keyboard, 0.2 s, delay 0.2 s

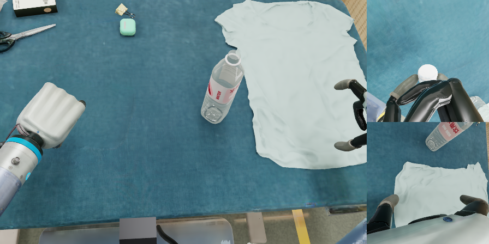R 371 539 341, -42 81 41, -4 -46 89, 100, tips -5 72 141, -10 161 142, -27 84 109, -35 82 78, -49 87 64. L -166 611 332, 27 94 20, 38 -29 88, 28, tips 22 89 119, 45 116 141, 49 71 97, 49 79 70, 61 81 55. Camera 722, 9 86 50, 99 -11 0

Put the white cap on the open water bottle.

L> d25 r18 w13 i5 e5 j4 x28
